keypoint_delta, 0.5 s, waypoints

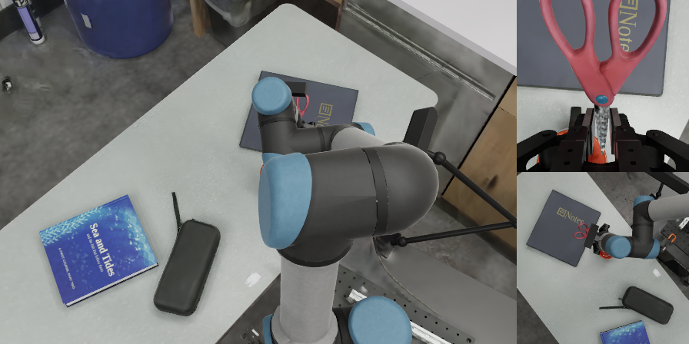R 85 1119 768, 21 93 32, 97 -15 -18, 13. Camera 1304, 0 86 51, 100 0 0

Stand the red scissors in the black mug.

R481502471520490516495496515
